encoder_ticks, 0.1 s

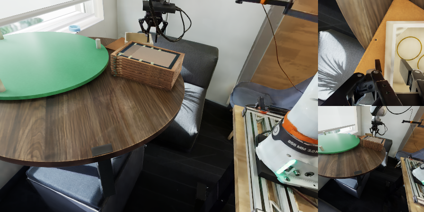R joints -17 35 -15 -86 10 120 27, 613 -340 64, -2 1 -100, 88 47 -2, 35. Camera 295 485 391, 21 -74 -65, -93 -36 12
1858,2445,1872,1065,2158,3410,2358,35

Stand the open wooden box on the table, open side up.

1858,2441,1874,1044,2162,3441,2352,35
